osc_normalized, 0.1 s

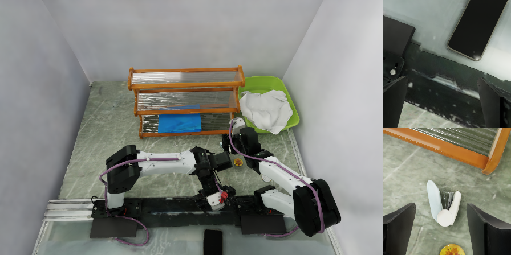R 279 -196 75, 75 30 -58, 38 -93 0, 63. L -25 -104 123, -77 -33 -55, -36 93 -6, 87. Camera -186 9 956, 53 -3 -85, -2 -100 2

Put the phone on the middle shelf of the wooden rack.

[0.000, 0.000, 0.000, 0.000, 0.000, 0.000, -0.45, -0.071, 0.002, -0.033, -0.002, 0.012, -0.085, -1.00]
